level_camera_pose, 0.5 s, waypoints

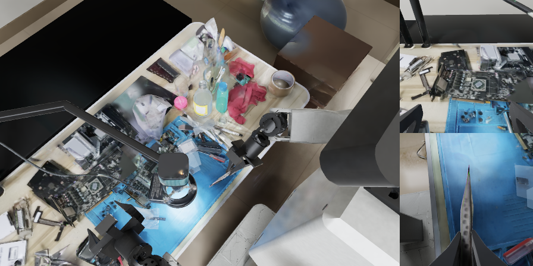R 97 896 292, -55 71 -44, -62 1 79, 11. L -244 775 128, -72 32 61, 65 1 76, 89. Camera 941, 0 90 43, 100 0 0
R524724323445571456438501579011 L439694282428532561565501576089

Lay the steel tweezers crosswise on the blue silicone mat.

R515728313453571447425500566000
